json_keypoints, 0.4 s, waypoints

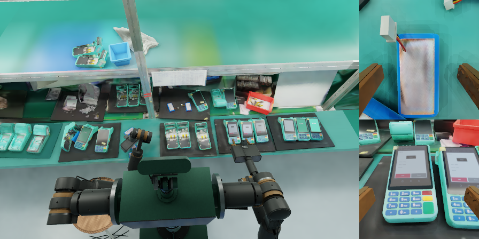R 357 -422 85, 93 1 -36, 1 -100 0, 72. L 393 233 29, 24 25 -94, 73 -68 0, 58. Camera -166 -34 1179, 53 -3 -85, -5 -100 0
{"right": {"points": [245.2, -423.8, 128.1, 356.7, -376.3, 85.5, 357.8, -468.3, 85.1]}, "left": {"points": [364.2, 202.8, 141.2, 421.5, 206.4, 28.8, 364.7, 259.8, 28.6]}}

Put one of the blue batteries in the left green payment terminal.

{"right": {"points": [245.1, -423.7, 127.8, 356.8, -376.4, 85.3, 357.8, -468.2, 84.9]}, "left": {"points": [364.3, 202.3, 131.1, 421.0, 205.9, 18.4, 364.0, 259.3, 18.5]}}
